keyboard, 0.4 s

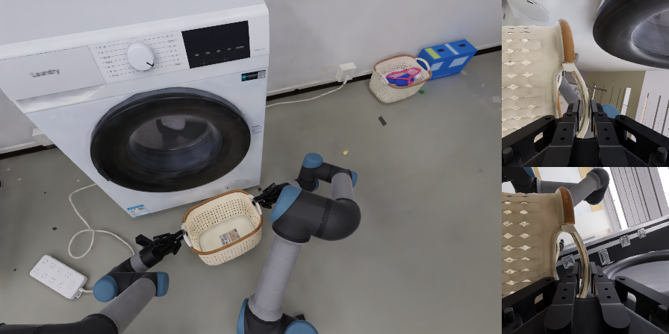R 26 987 432, -84 -32 -44, 16 -92 36, 12. L -256 990 296, 83 -28 48, -38 -92 12, 12. Camera 1196, 0 86 51, 100 0 0

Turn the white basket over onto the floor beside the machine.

R> d21 w7 k6 l3 x2 L> d20 w9 k5 e1 l3 x1
